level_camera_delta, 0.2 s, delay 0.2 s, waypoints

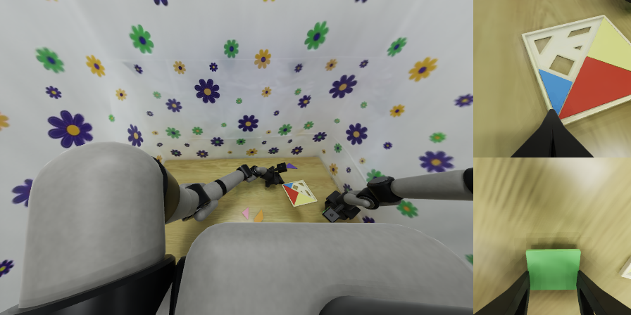R 426 598 234, -1 100 1, -54 -2 84, 40. L 245 607 395, 85 52 -10, -12 0 -99, 0. Base. Camera 624, 0 72 69, 100 0 0

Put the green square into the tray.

R488465520501491501489 L499502500500499502500 B500500500
